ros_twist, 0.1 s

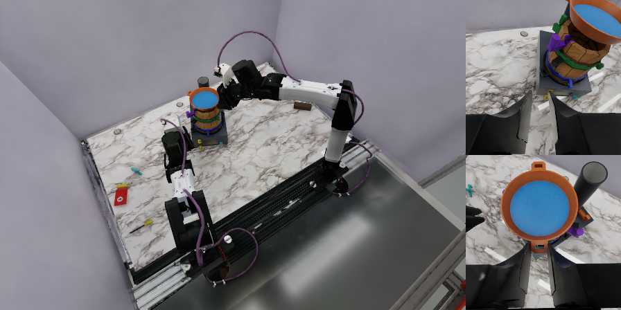R 423 -15 252, 72 47 -51, 54 -84 0, 26. L 406 166 178, 87 -45 -22, -40 -89 23, 27. Camera -183 311 940, 45 -29 -85, -54 -84 0

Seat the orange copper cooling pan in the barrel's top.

right_twist: {linear: {x: 0.001, y: 0.002, z: -0.025}, angular: {x: 0.00, y: 0.00, z: 0.00}}
right_gripper: {position: 0.013}
left_twist: {linear: {x: 0.000, y: 0.000, z: 0.000}, angular: {x: 0.00, y: 0.00, z: 0.00}}
left_gripper: {position: 0.028}
